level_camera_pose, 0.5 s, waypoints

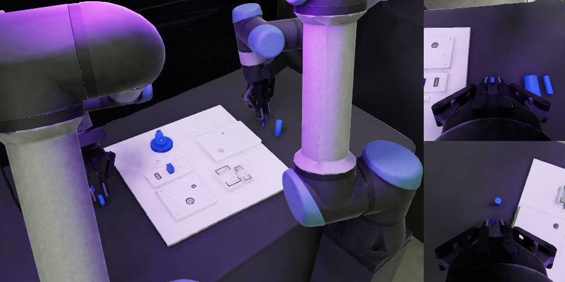R 145 782 1044, 20 97 -15, -62 0 -78, 25. L -274 798 743, 24 88 -40, -86 0 -51, 21. Camera 835, 0 65 76, 100 0 0
R536695511520597485438500422025 L431699436524588460414500449021

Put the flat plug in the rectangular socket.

L432700435524588459414500449019
